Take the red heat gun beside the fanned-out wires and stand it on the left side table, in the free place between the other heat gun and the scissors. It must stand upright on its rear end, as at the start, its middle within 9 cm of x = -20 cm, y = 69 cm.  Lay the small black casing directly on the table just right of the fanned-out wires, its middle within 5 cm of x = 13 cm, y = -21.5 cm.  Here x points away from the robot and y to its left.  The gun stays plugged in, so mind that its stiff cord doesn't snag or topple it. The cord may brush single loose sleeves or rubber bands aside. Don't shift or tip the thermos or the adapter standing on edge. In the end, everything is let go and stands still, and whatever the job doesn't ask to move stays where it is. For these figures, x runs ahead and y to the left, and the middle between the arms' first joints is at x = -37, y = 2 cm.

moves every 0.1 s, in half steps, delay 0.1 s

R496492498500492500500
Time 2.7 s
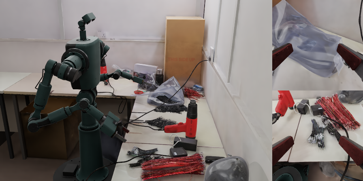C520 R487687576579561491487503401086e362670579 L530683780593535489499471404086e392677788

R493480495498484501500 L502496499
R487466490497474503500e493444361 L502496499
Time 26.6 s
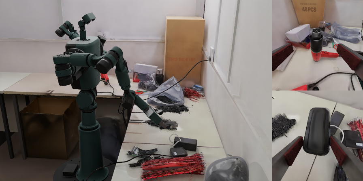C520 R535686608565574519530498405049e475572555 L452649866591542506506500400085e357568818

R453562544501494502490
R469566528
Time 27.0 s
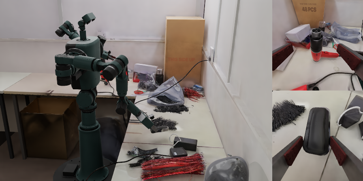C520 R527698615563574521534498406049e480583559 L452649866591542506506500400085e357568818

R492548506e507552496
R497538503
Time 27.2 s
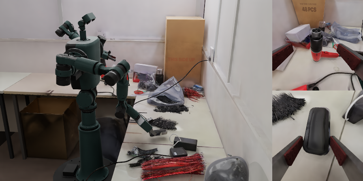C520 R526705617563574522534498406049e481590560 L452649866591542506506500400085e357568818

R497528503
R496514501
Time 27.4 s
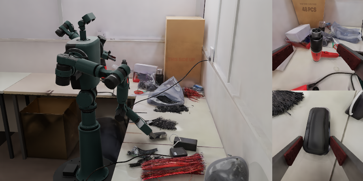C520 R526708616563575521534498406049e482593560 L452649866591542506506500400085e357568818

R497504500
hold
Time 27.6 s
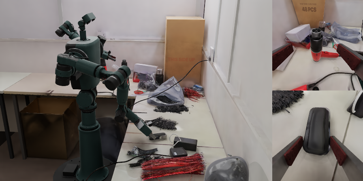C520 R525709616563575521534498406049e482594560 L452649866591542506506500400085e357568818

hold
R500504497500500500538
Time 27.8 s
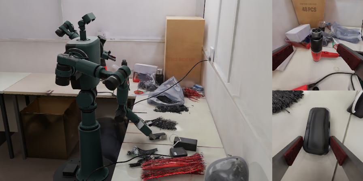C520 R525709616563575521534498406049e482594560 L452649866591542506506500400085e357568818

R502508499500498500538
R500506500500500500530
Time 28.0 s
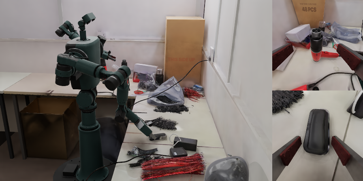C520 R526709616563574521534498406065e482594560 L452649866591542506506500400085e357568818

R500502500500500500511
R493482498
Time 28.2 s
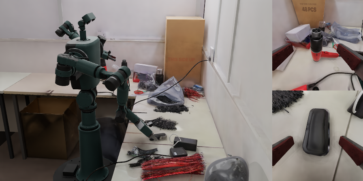C520 R526710616563574521534498406086e482594560 L452649866591542506506500400085e357568818

R489462496
R483438495
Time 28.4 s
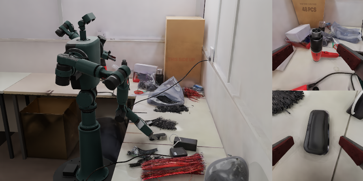C520 R525707617563574522535498406086e481592560 L452649866591542506506500400085e357568818

R480424491
R482428491
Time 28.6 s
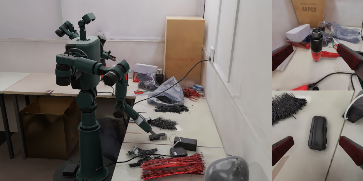C520 R523700616563574522535498406086e480586558 L452649866591542506506500400085e357568818

R485436491
R488452495
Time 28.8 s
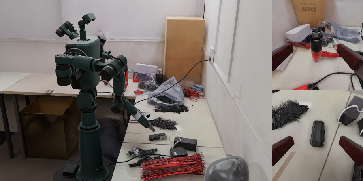C520 R522692615564574522534498406086e477579556 L452649866591542506506500400085e357568818

R492466496
R496484498e491494489
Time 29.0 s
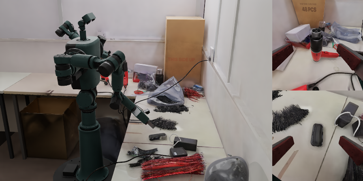C520 R521687615564574522534498406086e475575555 L452649866591542506506500400085e357568818

Re498506491
hold
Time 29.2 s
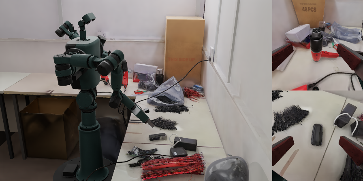C520 R520686614564574522534498406086e474574554 L452649866591542506506500400085e357568818

hold
hold
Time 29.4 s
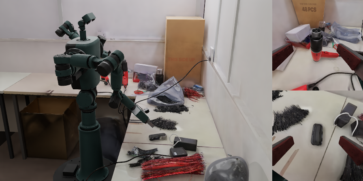C520 R520686614564574522534498406086e474574554 L452649866591542506506500400085e357568818

hold
hold
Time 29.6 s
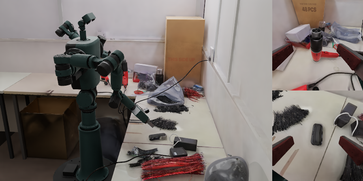C520 R520686614564574522534498406086e474574554 L452649866591542506506500400085e357568818

hold
hold
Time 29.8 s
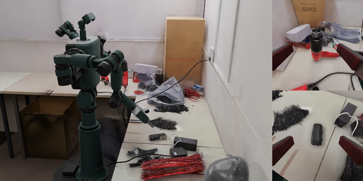C520 R520686614564574522534498406086e474574554 L452649866591542506506500400085e357568818

hold
hold
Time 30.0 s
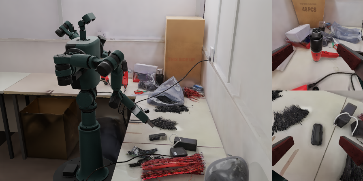C520 R520686614564574522534498406086e474574554 L452649866591542506506500400085e357568818

hold
hold
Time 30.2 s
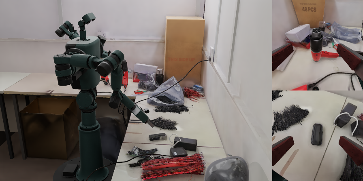C520 R520686614564574522534498406086e474574554 L452649866591542506506500400085e357568818

hold
hold
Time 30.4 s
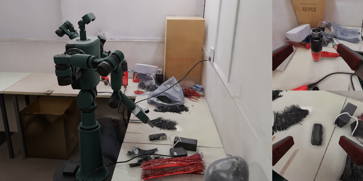C520 R520686614564574522534498406086e474574554 L452649866591542506506500400085e357568818

done
